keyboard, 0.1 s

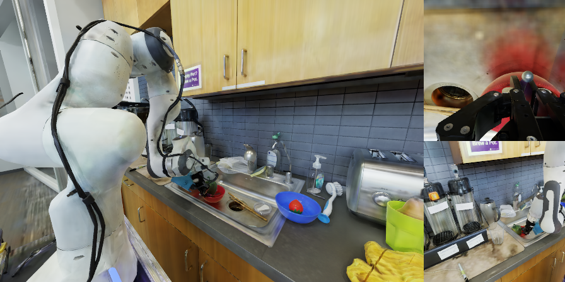R -52 423 701, 25 93 25, -71 0 70, 11. Camera 367, 0 19 98, 100 2 0

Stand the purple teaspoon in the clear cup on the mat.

> r1 s1 x11
